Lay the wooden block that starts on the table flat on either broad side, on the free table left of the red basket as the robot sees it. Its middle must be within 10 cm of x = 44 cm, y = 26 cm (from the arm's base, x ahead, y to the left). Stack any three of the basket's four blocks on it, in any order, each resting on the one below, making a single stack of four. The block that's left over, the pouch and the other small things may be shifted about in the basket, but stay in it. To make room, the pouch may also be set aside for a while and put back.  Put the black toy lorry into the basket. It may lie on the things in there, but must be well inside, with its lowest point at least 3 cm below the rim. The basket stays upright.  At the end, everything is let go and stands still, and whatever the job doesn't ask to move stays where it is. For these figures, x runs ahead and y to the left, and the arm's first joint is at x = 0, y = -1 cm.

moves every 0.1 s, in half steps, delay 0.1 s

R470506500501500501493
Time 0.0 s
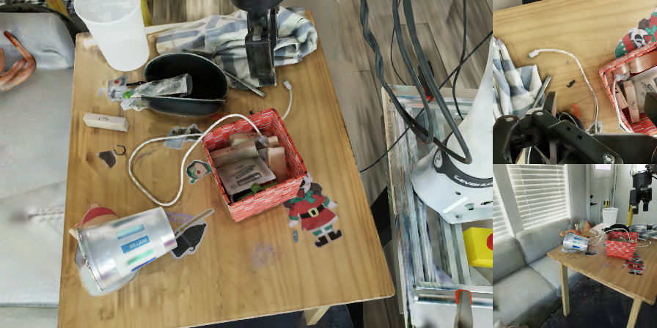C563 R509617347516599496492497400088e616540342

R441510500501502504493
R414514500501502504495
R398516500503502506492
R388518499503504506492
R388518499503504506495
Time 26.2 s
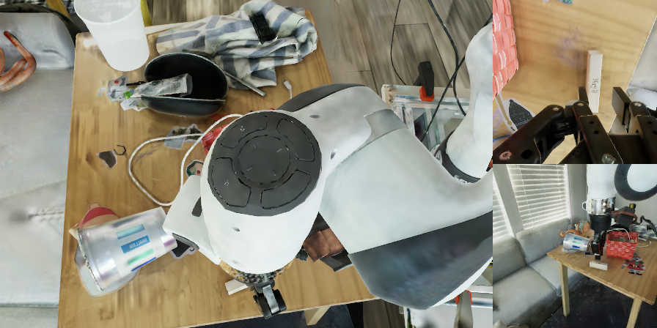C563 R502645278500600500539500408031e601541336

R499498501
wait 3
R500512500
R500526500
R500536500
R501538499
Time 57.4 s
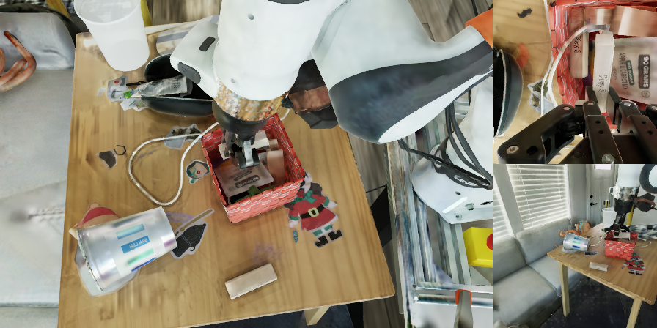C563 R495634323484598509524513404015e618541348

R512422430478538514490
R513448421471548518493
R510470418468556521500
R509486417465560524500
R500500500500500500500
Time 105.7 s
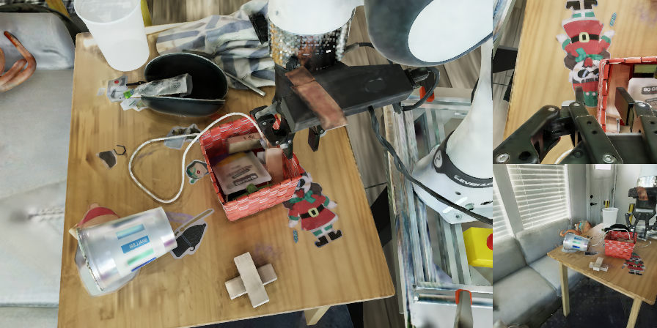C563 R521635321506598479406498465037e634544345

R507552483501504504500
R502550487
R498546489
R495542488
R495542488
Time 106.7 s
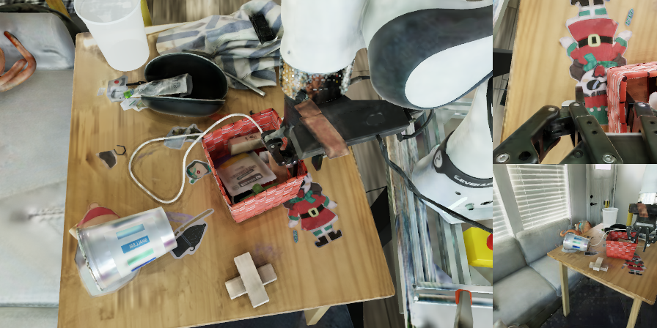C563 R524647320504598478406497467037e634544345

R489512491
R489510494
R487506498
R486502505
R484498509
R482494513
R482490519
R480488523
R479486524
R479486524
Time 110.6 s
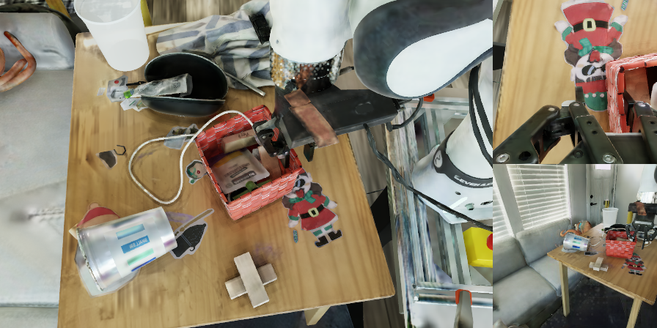C563 R521647324504598479406497467037e631543345

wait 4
R500498500499494501500
R500492503499488501500
R500490503500486500500
R498486507500486500500
R495482510500486500500
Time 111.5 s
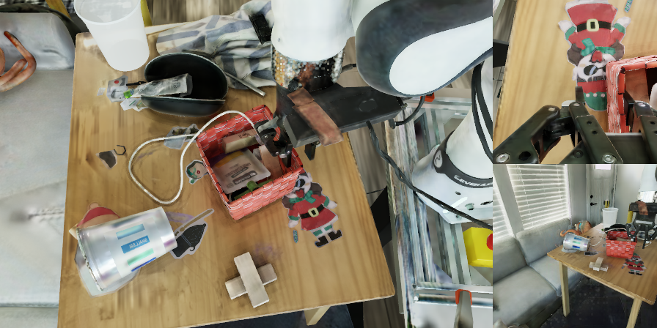C563 R522646324505598479407497463037e632543345

R492482510500488500500
R491482511499492501500
R489482512
R488482514
R489488512
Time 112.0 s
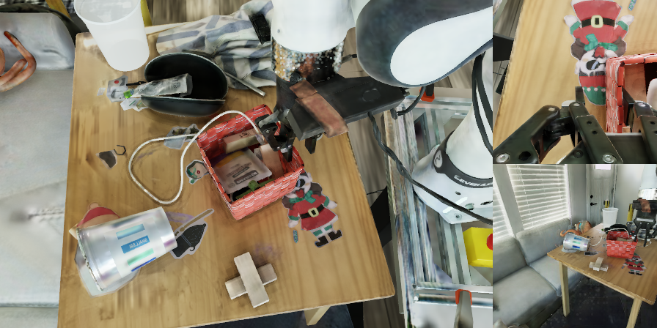C563 R521644326505598480409496459037e633543345

R488496511
R490502507
R491508505
R490510504
R490514504
R490518504
R490520504
R490520504
R487520504
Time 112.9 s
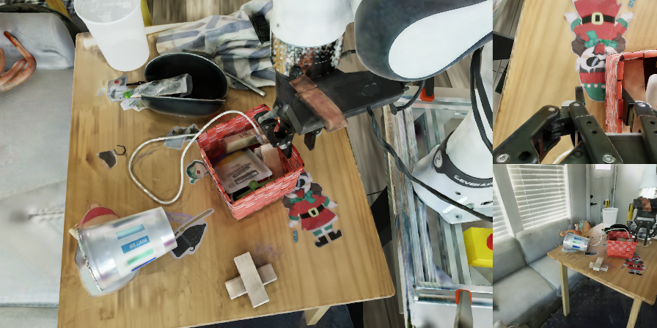C563 R521644327505598479409496459037e632543346

R487518504
R487516504
R487516504
R487514504
R487514504
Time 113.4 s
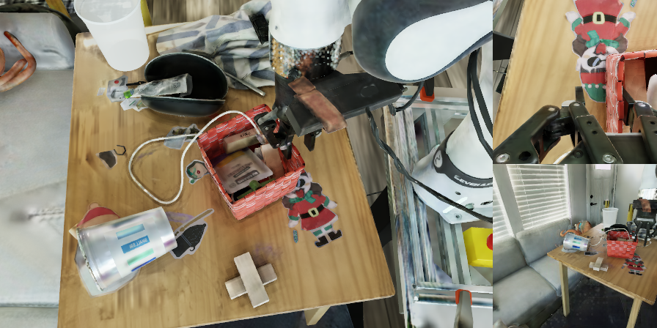C563 R521645327506598480409496458037e632543345

R490508501
R493504501
R494500500
R496498498
hold
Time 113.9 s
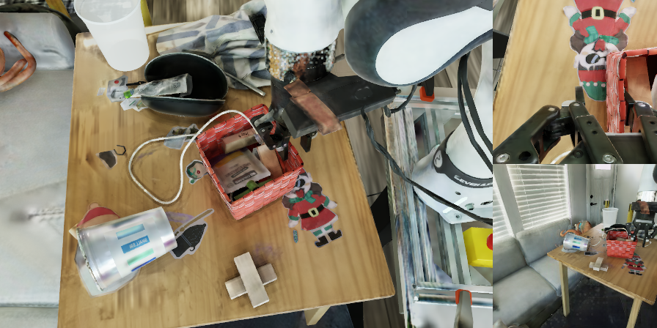C563 R520646327505598480409496458037e630543345

hold
hold
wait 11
R501490499
R501480499
R503466497
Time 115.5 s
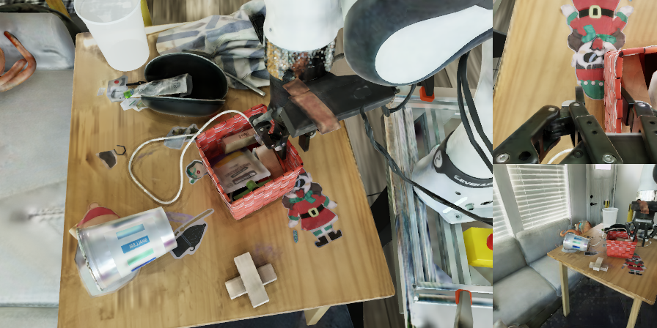C563 R519645327504598480409495458037e630543345

R506454497
R507442499
R507434499
R497442500509500492500
R484454501518502490500
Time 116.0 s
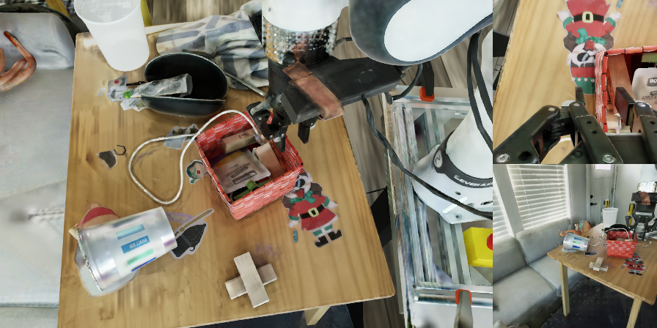C563 R518637327504598479410494457037e631543345

R470474506528502486500
R460492509532502485500
R456504510532502482500
R465510512523502484500
R470510514522502486500
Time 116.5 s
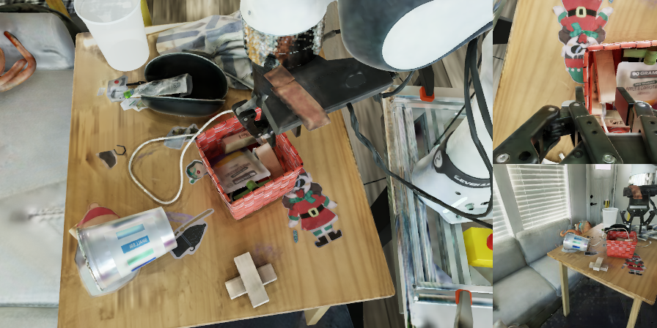C563 R513632325509599492411505456037e625542343

R474506516520502487500
R477502516520502490500
R477502513520504490500
R480502513520504490500
R480502513519504488500
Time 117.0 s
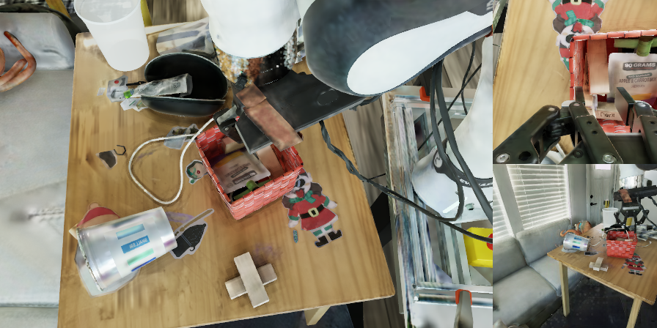C563 R509632326513599501411512456037e616540342

R482502513516502491500
R487502512512502492500
R492502512510504493500
R496502514509504495500
R499502514507504496500
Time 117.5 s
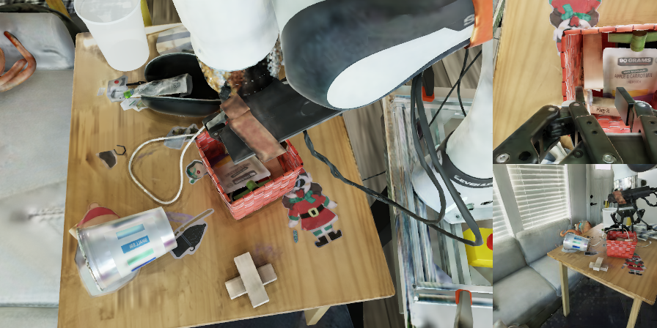C563 R506633326515599505411516456037e611540341

R501502513507502496500
R501502510506502497500
R500502506
hold
hold
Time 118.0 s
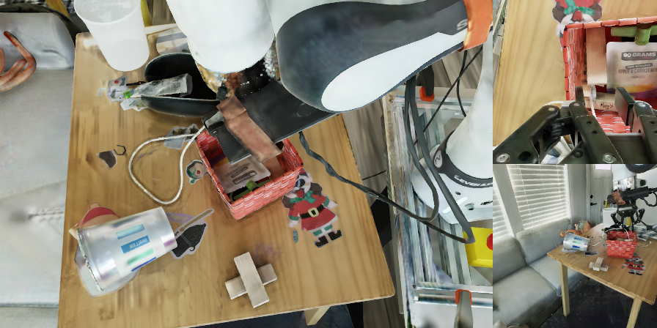C563 R506633327517598508411519458037e610540340

hold
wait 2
R504508496511496509500
R506518492523492517500
R509528486531488526495
R514536482535484533495
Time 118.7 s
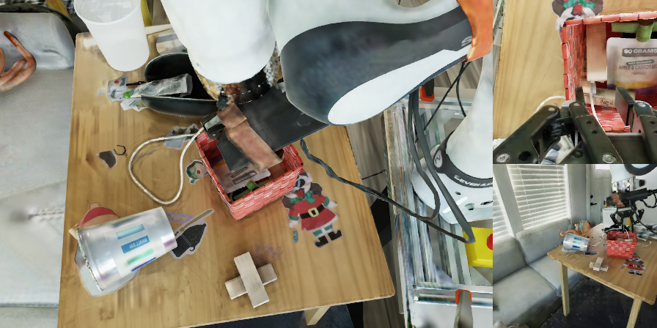C563 R505634327513598518412519458035e611540339

R519538485530486530500
R522536491524486527500
R518534500513490520500
R515532505505494514500
R511528506501496510500
